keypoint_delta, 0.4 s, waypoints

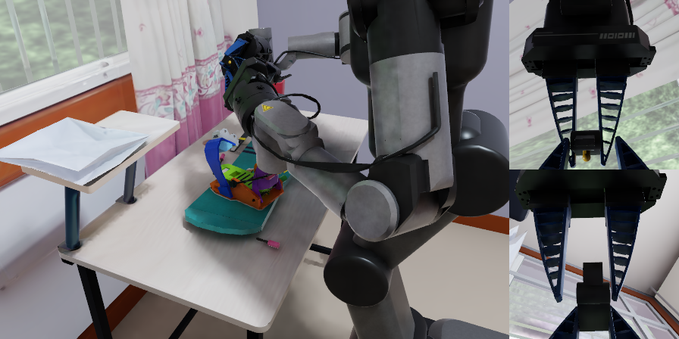R -67 253 949, -30 -16 -94, 50 -86 -2, 19. L -50 268 930, -27 -17 95, -50 86 1, 32. Camera 601, 0 50 87, 100 0 0

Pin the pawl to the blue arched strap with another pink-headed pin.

R499501503509493499494528497 L504502489499504501504496500
